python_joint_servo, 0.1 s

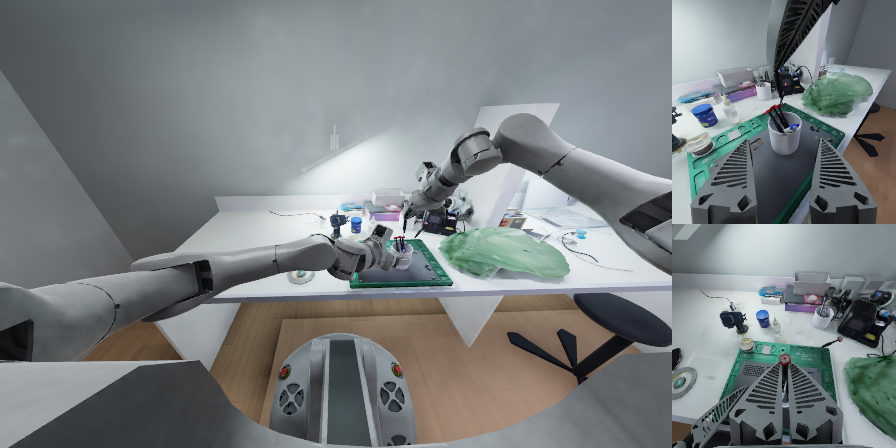R joints -22 -62 -45 -102 129 -63 -60, 399 -253 244, 60 10 -79, 15 -99 -1, 7. L joints 32 30 78 -111 -76 28 39, 316 -196 127, 64 -58 -50, -67 -74 0, 118. Base. Camera -236 28 577, 87 -1 -50, -2 -100 0
right.servo_j([-0.388, -1.074, -0.792, -1.780, 2.249, -1.096, -1.051])
right.gripper.move(0.007)
left.servo_j([0.551, 0.516, 1.366, -1.932, -1.321, 0.486, 0.688])
left.gripper.move(0.118)
base.move(0.000, 0.000, 0.000)

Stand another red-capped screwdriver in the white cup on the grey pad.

right.servo_j([-0.386, -1.117, -0.832, -1.824, 2.191, -1.069, -0.965])
right.gripper.move(0.000)
